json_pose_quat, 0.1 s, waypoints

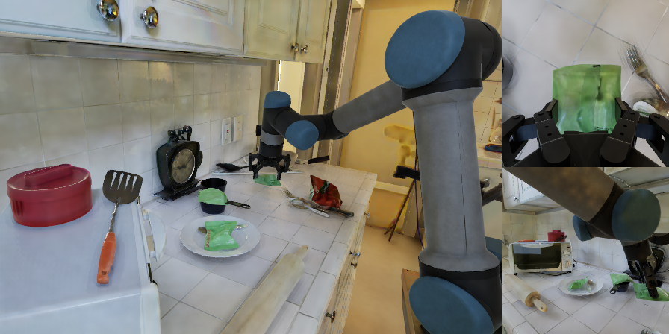R 423 -496 96, 2 -34 -94, -100 -7 0, 62. Camera 496 523 461, -2 -95 -31, -100 0 6
{"arm": {"position": [0.423, -0.496, 0.096], "rotation": [0.120, 0.719, -0.673, 0.126], "gripper": 0.062}}

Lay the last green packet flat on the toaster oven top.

{"arm": {"position": [0.455, -0.457, 0.108], "rotation": [0.121, 0.718, -0.674, 0.126], "gripper": 0.022}}
